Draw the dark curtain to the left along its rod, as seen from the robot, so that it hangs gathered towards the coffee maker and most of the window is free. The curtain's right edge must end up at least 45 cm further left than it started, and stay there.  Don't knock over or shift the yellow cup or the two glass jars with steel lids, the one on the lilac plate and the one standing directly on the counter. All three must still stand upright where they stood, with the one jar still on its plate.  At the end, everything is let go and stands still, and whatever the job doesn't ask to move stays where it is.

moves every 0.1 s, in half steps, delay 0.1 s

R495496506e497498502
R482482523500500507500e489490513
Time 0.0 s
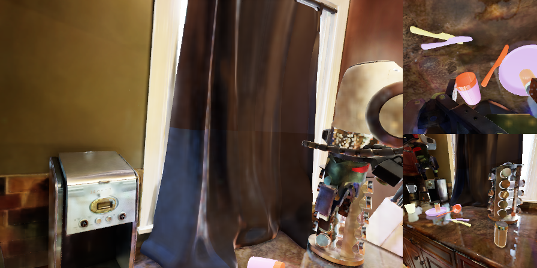C506 R579560382503598517420513441088e651477279

R463460551502500516500e475480527
R443432589503500525500e458466547
R430406633504502534500e439454570
R427386677508504539500e424444596
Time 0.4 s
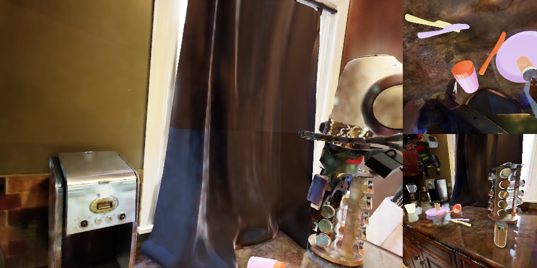C506 R573553391493598521419506442088e648475283

R434372721513506542500e415440622
R455408675508504529500e432454605
R470402703512506531500e431458620
R488390739519510533500e431464637
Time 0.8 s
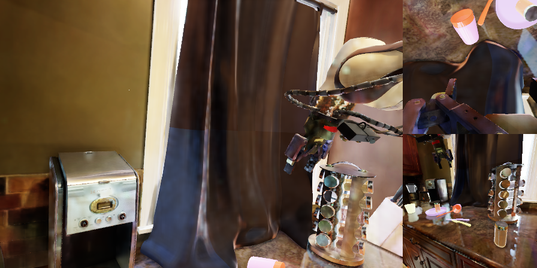C506 R566537417476593528416495445088e640469295

R495408693517508527500e447476609
R524398731523512525500e448482630
R556392765531518527500e449490649
R547412712525514521500e461494621
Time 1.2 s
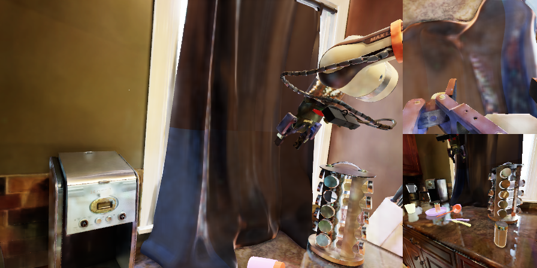C506 R569522448465584542414489451088e633466310

R584410739530518518500e465504640
R619408757536522516500e471516653
R595424702530516511500e479516623
R630426714533520508500e483526635
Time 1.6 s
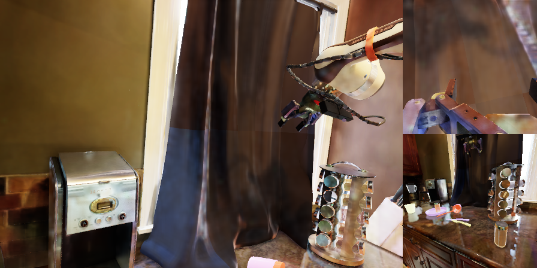C506 R585510481464573558409488460088e629466327

R656426716538524505500e489536640
R621438667531518502500e493530611
R647444668532520500500e499540616
R655446660533520498500e506546616
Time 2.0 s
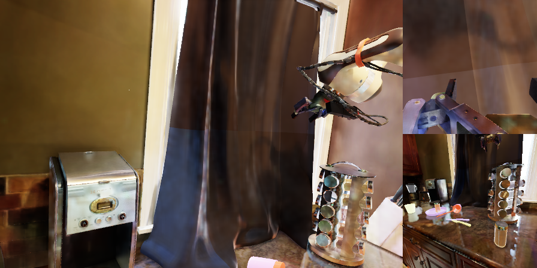C506 R607503506471563572405491470088e628470343

R672442655537522496500e512552617
R669452638531522492500e515554607
R639460610526518491500e513550591
R590468578520512493500e509540567
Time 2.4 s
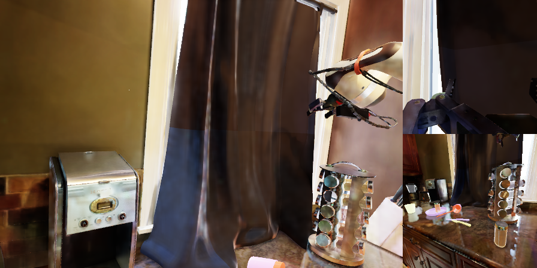C506 R633498524482552583402497481088e630475355

R543472550514504495500e504526544
R515476531510500497500
R503478518508498497500
R502482513506498498500
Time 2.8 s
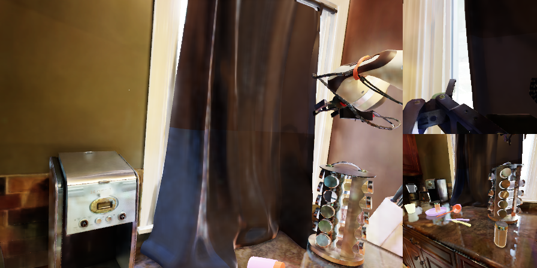C506 R638496529485549586401499484088e630478360

R503484510
R501486509
R503490508
R502494506
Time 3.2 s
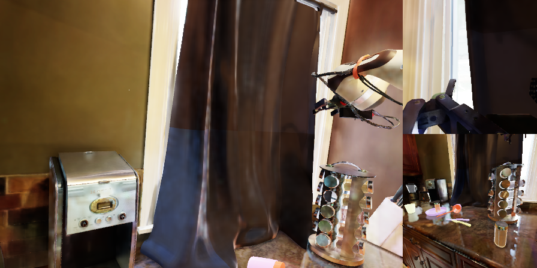C506 R638494530485548587401500483088e630479361

R502498503
hold
hold
hold
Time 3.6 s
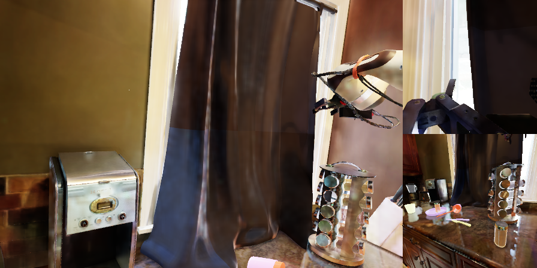C506 R638494531485547587402500483088e630479362

hold
R499504506
R499508513
R498516531
R496524547
R495532562
R495536572500502503500
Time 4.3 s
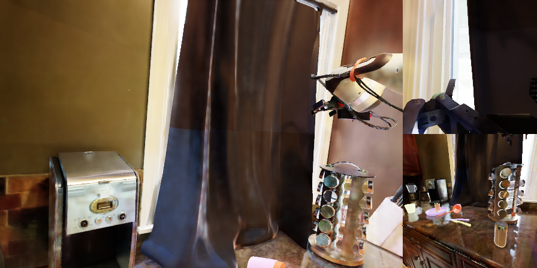C506 R638497535485547587402501483088e630483366

R494534575
R495530572
R495522562
R495516552
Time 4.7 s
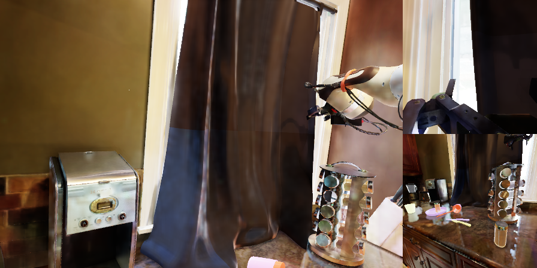C506 R637503544485546588401501483088e630490375

R496512542
R497508534
R498508528
R500508524
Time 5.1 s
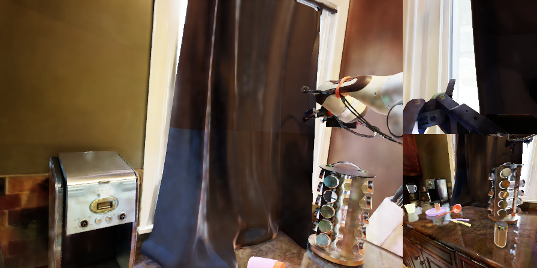C506 R636504550485545588402500483088e630497380

R501508519
R502508516494504499500
R502510516494504499500
R500510514494504499500
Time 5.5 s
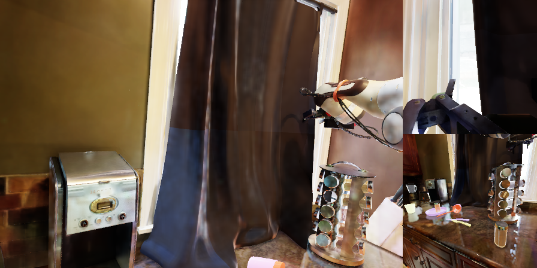C506 R636505552485545588401500483088e631500383

R500508510496502501460
R499506506496502501460
R500504503494502502460
R500502500494502502460
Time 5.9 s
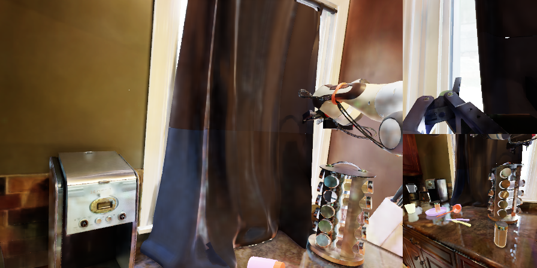C506 R636506554485545588401501483067e631503385

R502502499494502502460
R503502498496502501460
R503504498497502500460
R502504499497502500461
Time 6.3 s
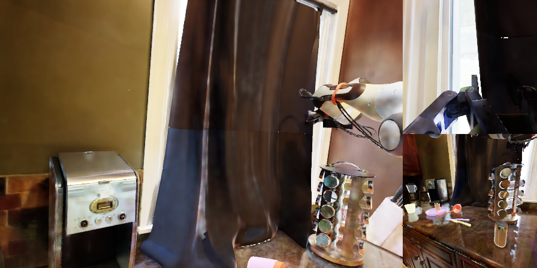C506 R636506554486546587401500484030e631503385

R500502500497500500469
R497502500500500500479
R497500500500500500488
R500500500500500500493
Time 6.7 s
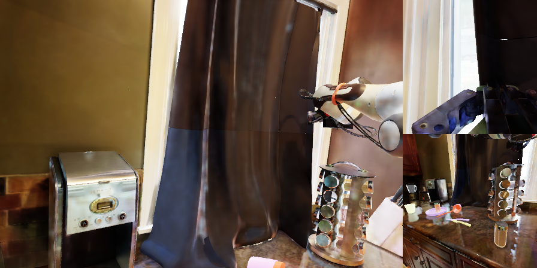C506 R636506554486548587401500484006e631504385

R500500500500500500493
R500500500500500500493
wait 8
R489500495
R481500491
R458500479500498500493
R437500466500496500493
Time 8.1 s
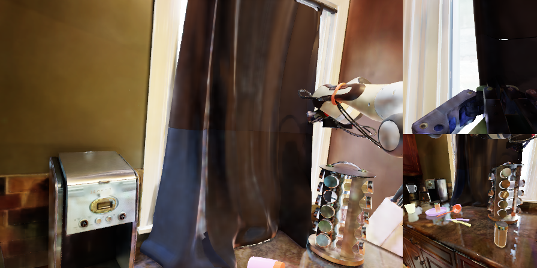C506 R635506554485547587401500483006e630503385

R421500451
R410500439500494500493
R409500430497494500493
R408502423497492500493
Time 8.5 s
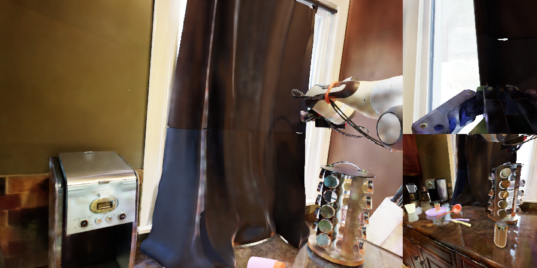C506 R623506551484546587402499482006e626498381

R409504420496492498493
R408506418496492498493
R430506429496494498493
R430508429496494498493
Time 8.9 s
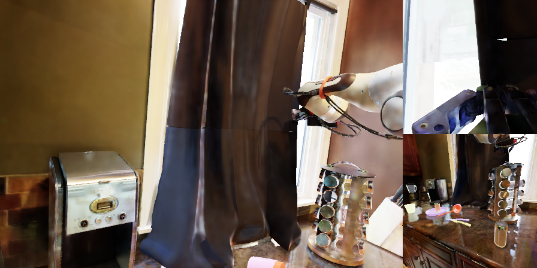C506 R610505544480546586402499478006e622491375

R427508429496494498493
R418508426498494497493
R431508434498496497493
R427508432498494497493
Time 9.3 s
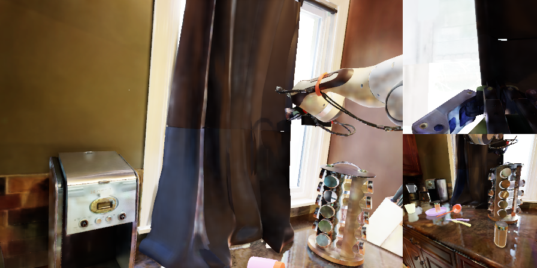C506 R600505539478547586403499476006e619487370

R426508430496494498493
R418506426496494498493
R435506436
R430506432499494498493
